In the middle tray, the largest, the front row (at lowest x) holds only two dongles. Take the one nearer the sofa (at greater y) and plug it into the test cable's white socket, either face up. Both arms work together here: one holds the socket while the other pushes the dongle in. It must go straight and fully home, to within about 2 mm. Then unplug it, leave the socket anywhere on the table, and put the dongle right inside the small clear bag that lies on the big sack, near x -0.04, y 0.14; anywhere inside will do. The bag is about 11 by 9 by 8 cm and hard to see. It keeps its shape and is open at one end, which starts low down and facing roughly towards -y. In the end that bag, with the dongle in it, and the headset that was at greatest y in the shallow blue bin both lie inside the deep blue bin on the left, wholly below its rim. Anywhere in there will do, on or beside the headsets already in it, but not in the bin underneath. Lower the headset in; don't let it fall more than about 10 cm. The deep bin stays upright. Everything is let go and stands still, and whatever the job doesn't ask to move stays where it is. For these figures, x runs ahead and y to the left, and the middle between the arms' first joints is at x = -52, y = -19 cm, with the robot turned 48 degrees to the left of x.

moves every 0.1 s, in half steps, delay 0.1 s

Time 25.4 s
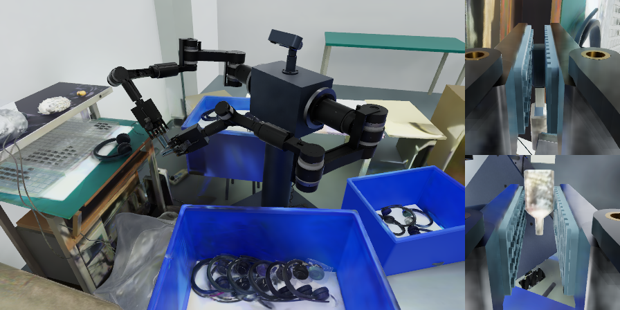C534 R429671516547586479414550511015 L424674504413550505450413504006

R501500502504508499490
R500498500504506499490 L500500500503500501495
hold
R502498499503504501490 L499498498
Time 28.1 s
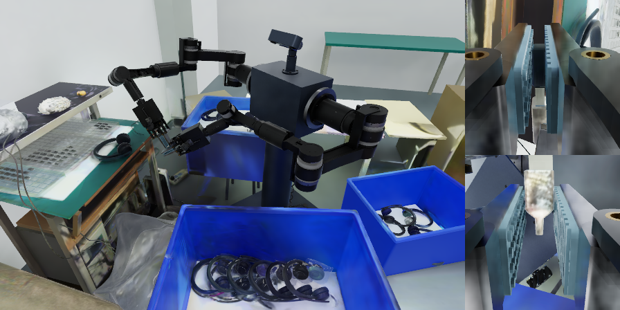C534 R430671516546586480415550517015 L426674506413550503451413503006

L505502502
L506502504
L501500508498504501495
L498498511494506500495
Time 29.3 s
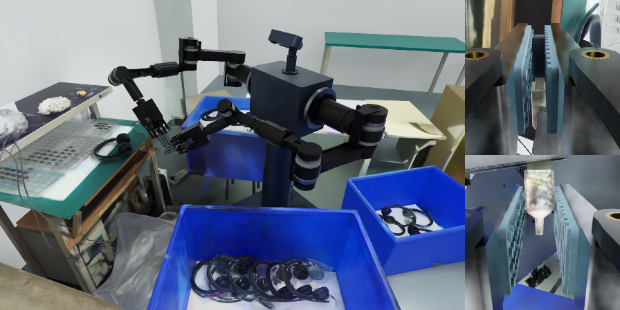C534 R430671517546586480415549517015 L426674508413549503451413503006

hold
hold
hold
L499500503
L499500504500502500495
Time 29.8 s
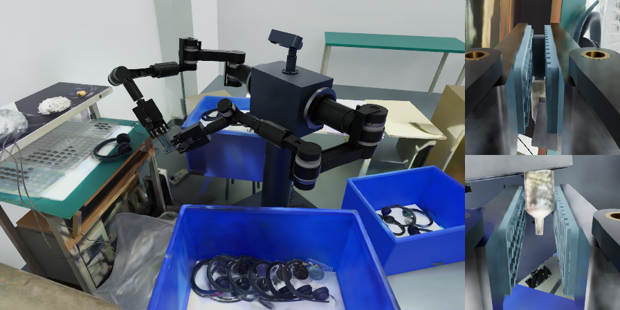C534 R430671516546586480415549517015 L426674509413549504451413503006

L499500504
L498500505
L498500505
L500498506499502498495
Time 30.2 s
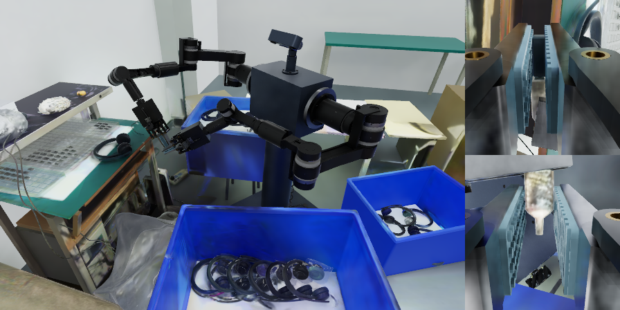C534 R429671517546587480415549517015 L426674509413550504451413503006

L499498504
hold
hold
hold
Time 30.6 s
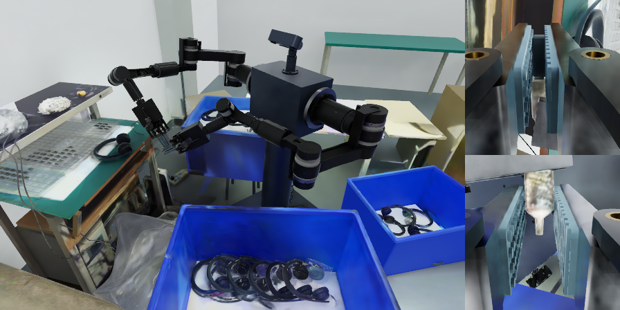C534 R429671517546586480415549518015 L426674509414550504450414503006

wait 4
L501500502
L502500499
L501500497
L499500496
L499500498500500500514
L500500500500500500509
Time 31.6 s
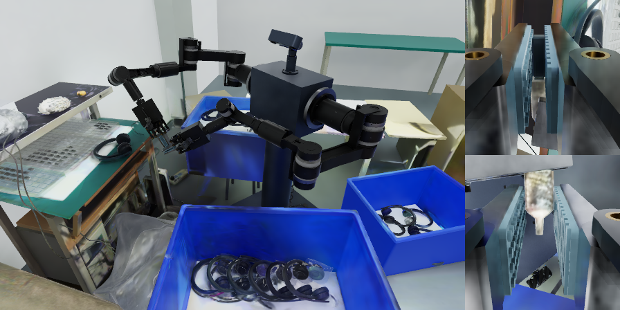C534 R429671516546586480415550517015 L426674509414550505450414504007

L500500500500500500507
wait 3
L499500496
L498500494
L499500492
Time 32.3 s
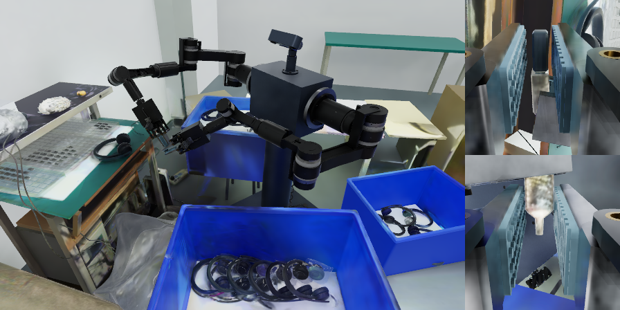C534 R429671516546586480415549517015 L426674509414550505450414504014

L499500492
L498500494
L498500494
L501500496
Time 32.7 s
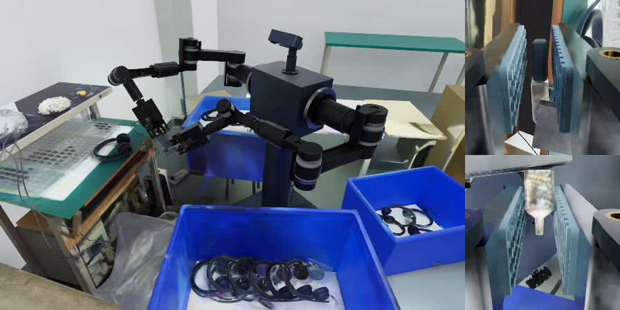C534 R429671516546586480415549517015 L426674508414550505450414504014

L501500496
hold
hold
hold
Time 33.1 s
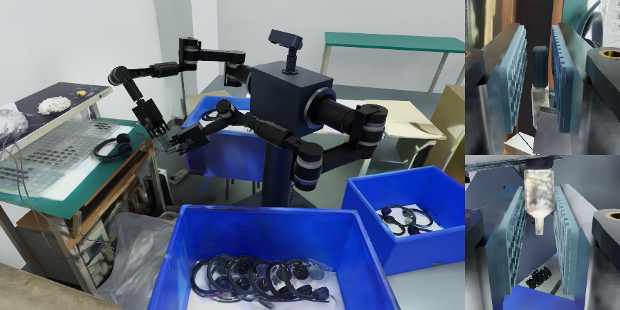C534 R429671516546586480415549517015 L426674507414550505450414504014

hold
L500500500500500500495
L500500500500500500495
hold
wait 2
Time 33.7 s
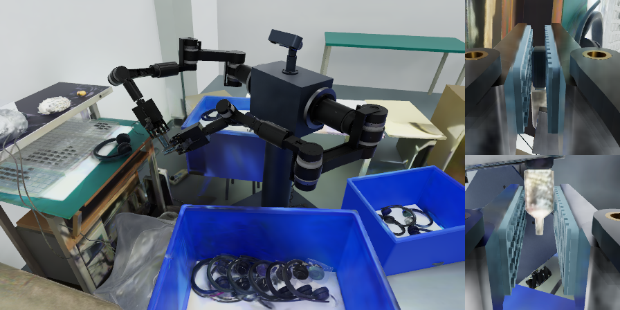C534 R429671516546586480415549517015 L426674508414550505450414504007

hold
L500500500500500500494
L500500500500500500494
L500500500500500500495
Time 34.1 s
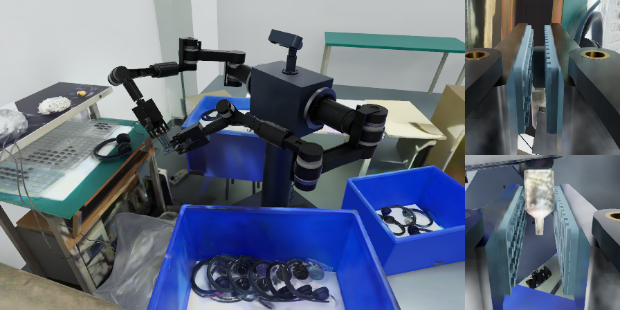C534 R429671516546586480415549517015 L426674508414550505450414504006

L500500500500500500495
L500500500500500500495
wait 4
L497500497
L496498495501500504495
L497498492
L497500491
L497500491
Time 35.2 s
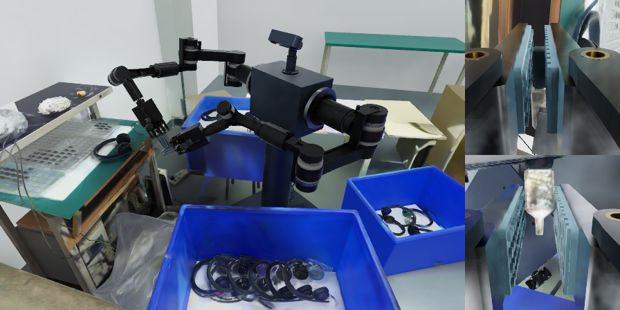C534 R429671516546586479415549517015 L425674507413549507451413503006

L499500490
L496500489
L495500487
L496500489
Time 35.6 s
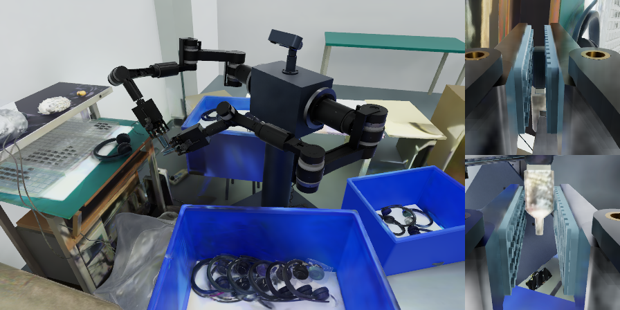C534 R429671516546586479415549517015 L425674506413549507451413503006

L496500489
L497500492
L498500494
hold
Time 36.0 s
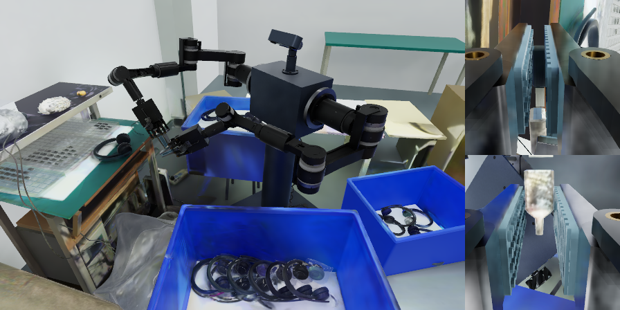C534 R429671516546586479415549517015 L424674503413549506451413504006

hold
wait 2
R501500521 L500500494
R502500542 L499500485
R475504568496484508490 L499500473497502499495
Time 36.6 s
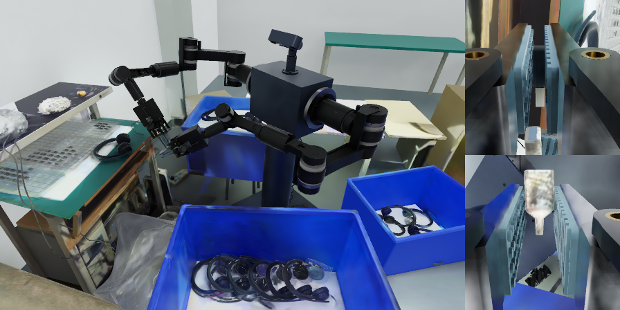C534 R430671521546586480415549517015 L424674501413549506451413503006

R451506585492468513490 L500500464
R436508583489462518490 L509496463484504497495
R425508578489458523490 L516494467471506495495
R423510577491456522490 L517492471471508495495
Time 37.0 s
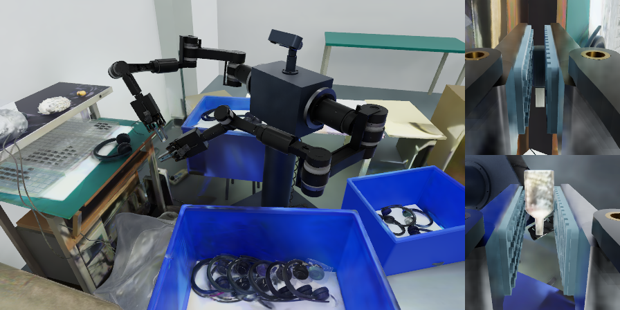C534 R417673538539591485408537485015 L426674494415552503449415516006

R420512576491456522490 L521490474471508495495
R418516575491458522490 L520490472469508496495
R418520575491458522490 L519492475468508494495
R421524572490460520490 L521492474468508494495
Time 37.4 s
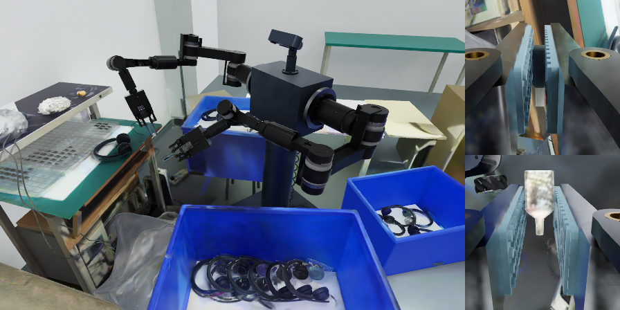C534 R400676554527596490415519451015 L430672488417555495448424539006

R420526570491462518490 L521490476469510496495
R423530566491464518490 L519492475469508496495
R427532563491466518490 L518492473468508494495
R450540545496478512490 L521490474468508494495
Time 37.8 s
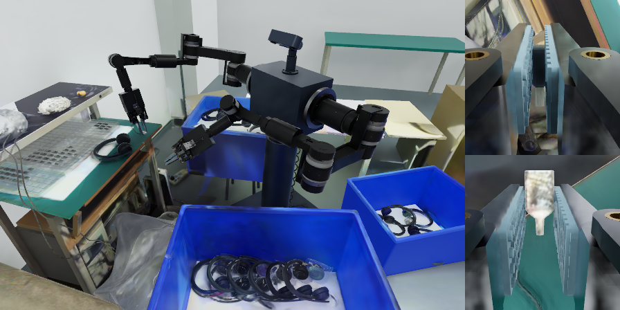C534 R383682569516598489433503426015 L434670482419557487448439560006

R476548523498490505490 L521490474469508496495
R492542509 L518492479473508496495
R499534503 L514494480477506495495
R500524500 L510496486482504498495
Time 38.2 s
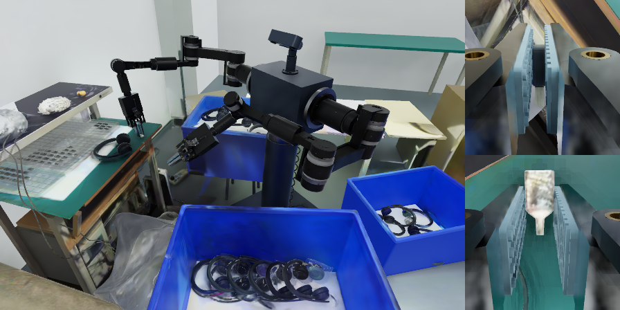C534 R380691572514598489435501424015 L439668478420557480450456575006

R500516500 L508496491489502499495
R500508500500500500516 L504498494
R500502500500500500516
R500500500500500500514
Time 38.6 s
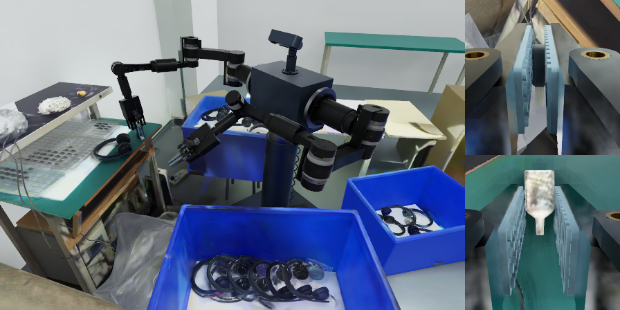C534 R379693571514598488436500424024 L440668477420556479451459577006

R500500500500500500506
hold
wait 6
R504480499
R507460496
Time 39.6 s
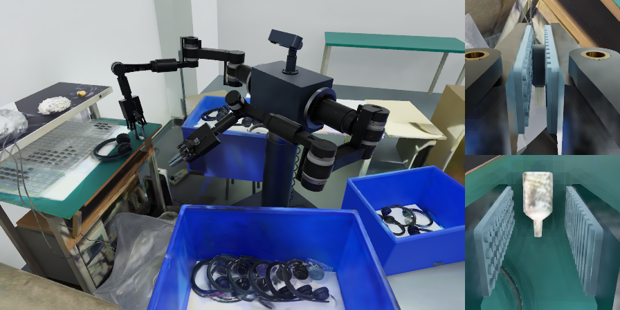C534 R380692572514598489436501424028 L440668477420556479451459577006

R526454464496510501513
R546454436492520503513
R561482413489530504528
R570512396487538505522
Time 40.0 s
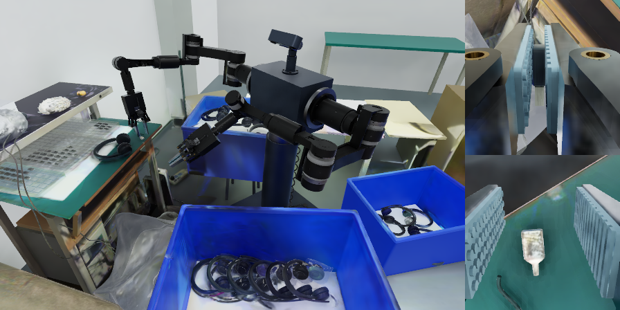C534 R389684559510598482424496435045 L440668477420556479451459577006

R571530393485536505529
R569538394485536505518
R563554400487534505522
R556568405487532505514
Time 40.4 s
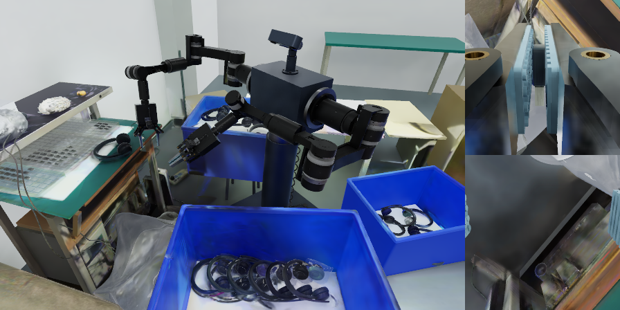C534 R403692535499595470408487462075 L440668477420556479451459577006

R549582414489530504509
R544592419489528504500
R540598421488528502500
R539600423491526503500
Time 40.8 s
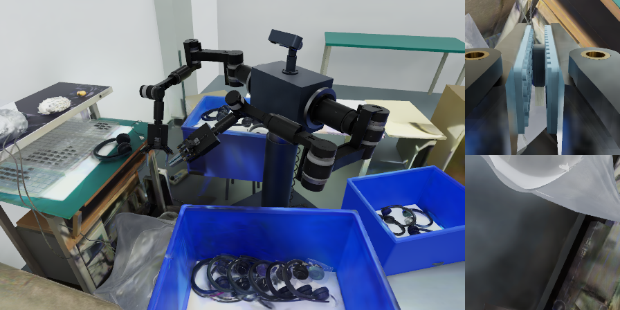C534 R412711517488592462402483487082 L440668477420556479451459577006

R539600423491526503500
R539600421489526504500
R535590431491522503500
R534578440492518503500
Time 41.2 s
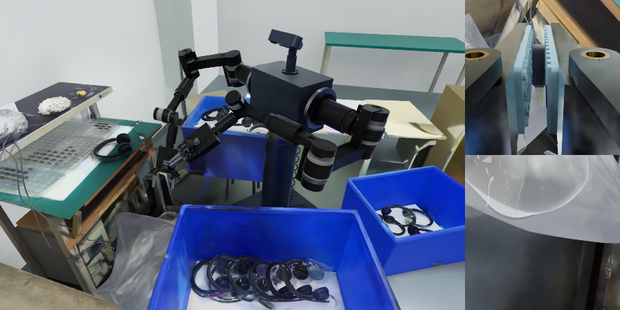C534 R419732501478588459402480510082 L440668477420556479451459577006

R525556456494514502500
R517538471498508501500
R508518487
R503504497
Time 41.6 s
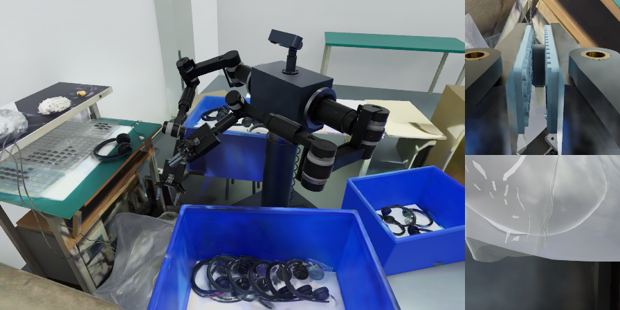C534 R422740494474587459404480518082 L440668477420556479451459577006

hold
hold
R506516504
R509532508
R515556514503500501500
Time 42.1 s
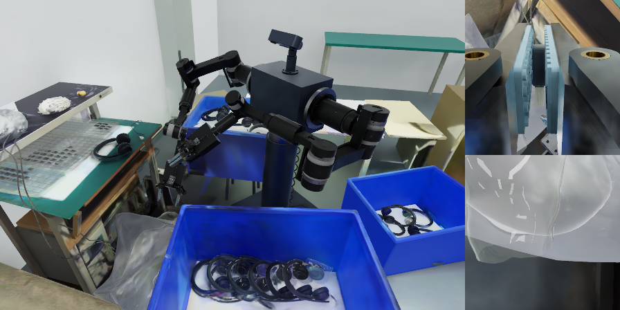C534 R423744495474587459404480518082 L440668477420556479451459577006

R518572517
R514570510
R508564504
R503548497
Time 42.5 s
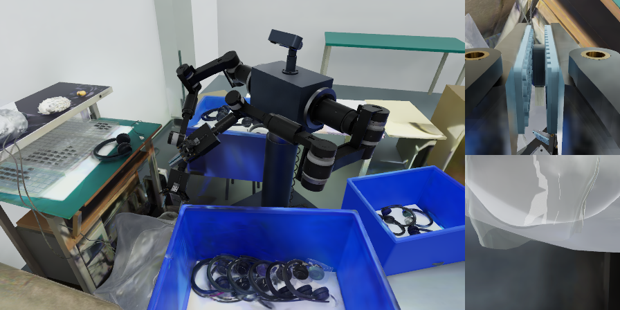C534 R425758497473587460404479518082 L440668477420556478451459577006

R497536491
R494528489
R496524489
R497516492
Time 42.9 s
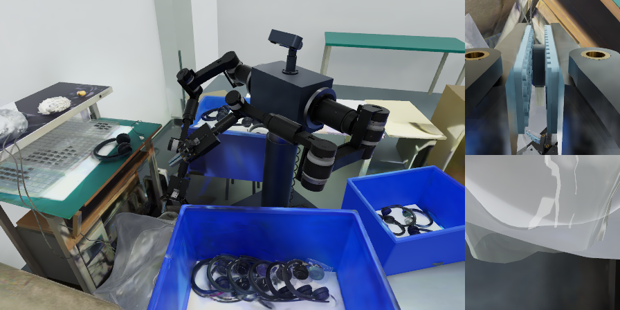C534 R424765495473587460404479518082 L440668477420556478451459577006

R498510494
R499504496502500499481
R502502499502500499481
R500500500500500500486
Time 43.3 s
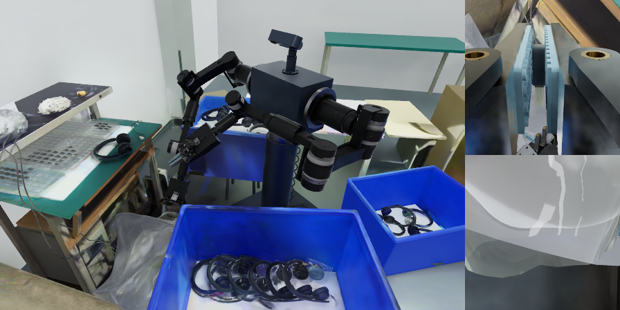C534 R424766494474588460404479517076 L440668477420556478451459577006

R500500500500500500488
R500500500500500500488
R500500500500500500488
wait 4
R506484511
R510468524
R517444537501504496490
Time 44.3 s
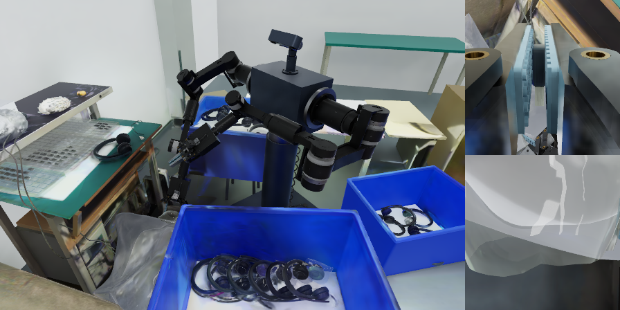C534 R426763497474588460404479517076 L440668477420556478451459577006

R521424548501510491490
R520424527499530473490
R511434507502548455490
R511438494501552449490
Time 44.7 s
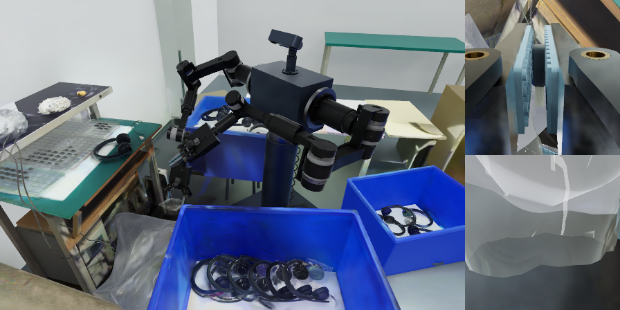C534 R430748503485593466408499538076 L440668477420556478451459577006

R511442490500552449490
R511444488501552449490
R513444487501552449490
R513442487500552449490
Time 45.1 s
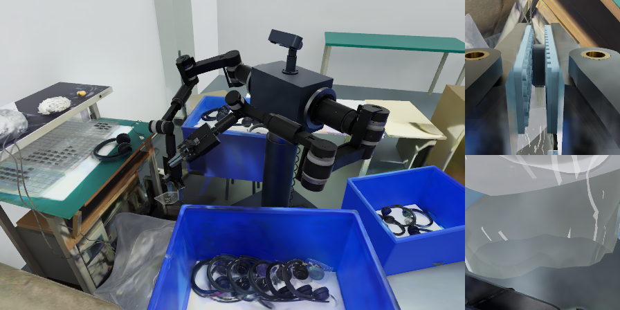C534 R433736501509594468437530571076 L440668477420556478451459577006

R511444488501552449490
R513444487501552447490
R513444489501552447490
R511444490501552449490
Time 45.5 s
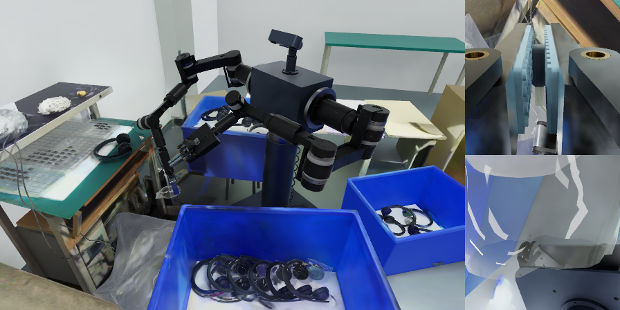C534 R436724498531586460486545588076 L440668477420556478451459577006

R509446489501552449490
R509446489500552449490
R509444490500552449490
R509446490501552449490
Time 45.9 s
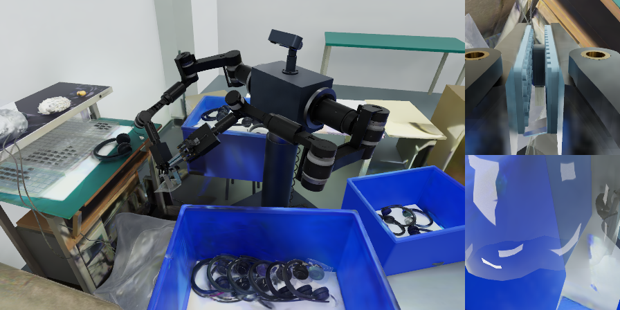C534 R438712496543572445540540583076 L440668477420556478451459577006

R508446491501552449490
R508446491500552449490
R508446491500552449490
R508446493501552449490
